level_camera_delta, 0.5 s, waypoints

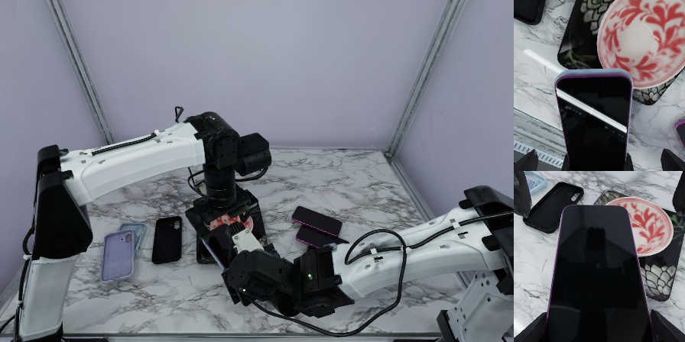R -24 537 323, -46 60 66, 81 -2 58, 75. L -64 485 383, 0 100 0, 80 0 60, 94. Camera 652, 1 64 77, 100 -2 0

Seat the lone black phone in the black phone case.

R500499500500500500480 L497502497498501502501
